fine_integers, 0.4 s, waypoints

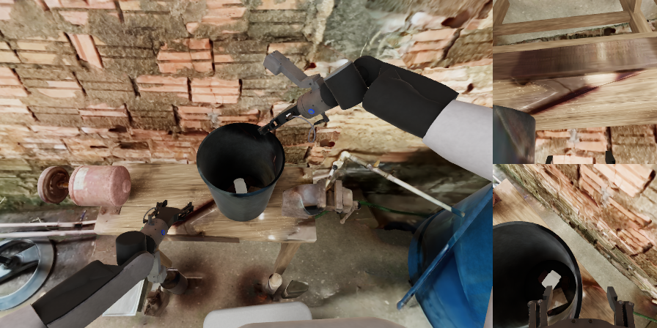R 601 -58 291, 37 45 -81, 66 -74 -11, 70. L 468 239 93, 75 -17 -65, 21 98 -1, 70. Camera 119 54 837, 54 -5 -84, -9 -100 0
60099,-5802,29087,-25675,-9278,-7512,7040,46767,23878,9334,2417,22621,-1198,7040

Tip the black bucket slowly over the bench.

60076,-5182,26645,-25721,-9328,-7433,5453,46788,23868,9363,2420,22618,-1186,7040
